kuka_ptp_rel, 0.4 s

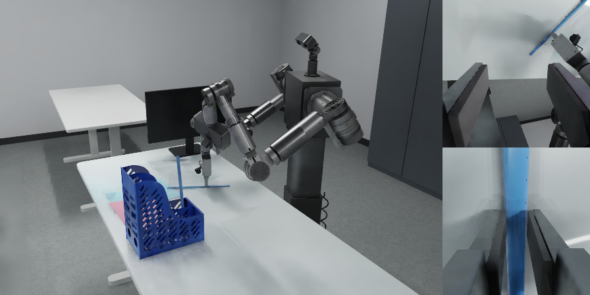R joints 148 -103 -117 -54 18 110 31, 483 -72 23, 0 1 -100, -1 -100 -1, 11. L joints -146 -79 105 -100 -78 129 -103, 473 284 338, -12 -53 -84, 65 -69 34, 34. Camera 615 1835 913, -10 -93 -34, -99 11 0

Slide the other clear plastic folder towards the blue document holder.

R: PTP_REL {A1 -0.52, A2 -1.86, A3 -0.53, A4 -0.08, A5 -0.84, A6 0.05, A7 2.19}
R: GRIP(0.0)
L: GRIP(34.3)
